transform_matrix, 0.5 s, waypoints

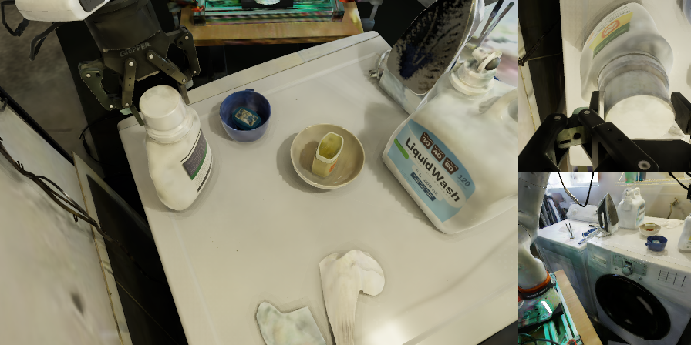R 740 -196 214, 21 11 -97, -45 89 1, 65. Camera 1047 -65 595, -46 1 -89, 4 100 -1
matrix: -0.867 -0.452 0.209 0.740 -0.438 0.892 0.113 -0.196 -0.237 0.007 -0.971 0.214; gripper: 0.065

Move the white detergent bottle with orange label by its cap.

matrix: -0.758 -0.622 0.196 0.679 -0.602 0.783 0.155 -0.237 -0.250 -0.001 -0.968 0.227; gripper: 0.025
